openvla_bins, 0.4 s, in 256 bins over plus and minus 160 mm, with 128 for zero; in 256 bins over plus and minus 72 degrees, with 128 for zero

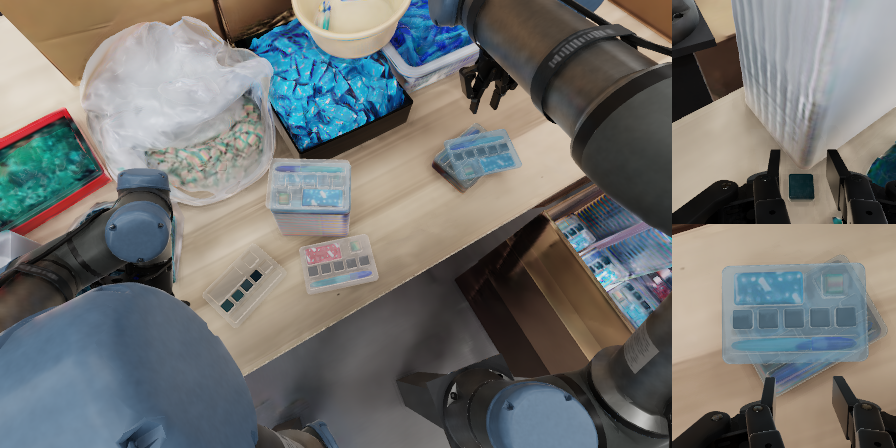R 313 -251 769, 7 60 80, -97 21 -8, 40. L -344 220 683, -11 95 31, -99 -13 5, 34. Camera 760, 0 -36 -93

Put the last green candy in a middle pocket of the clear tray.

128 128 128 128 128 128 115 128 133 143 127 128 128 99
